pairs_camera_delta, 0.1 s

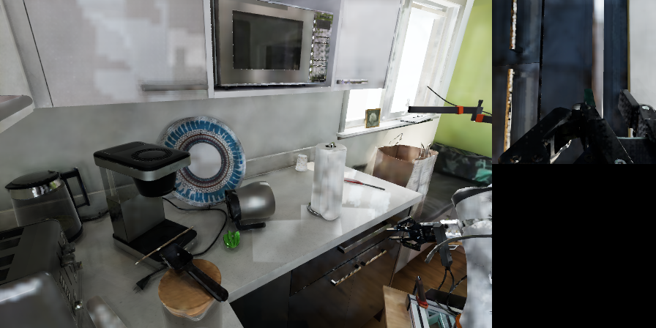R 600 290 985, -79 20 58, -24 -97 2, 31. Camera 568, 0 -93 -36

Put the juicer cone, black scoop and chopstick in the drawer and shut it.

position x=+3 y=+3 z=+13 rotation rx=+1.0 ry=-0.5 rz=+1.4 grip=+1
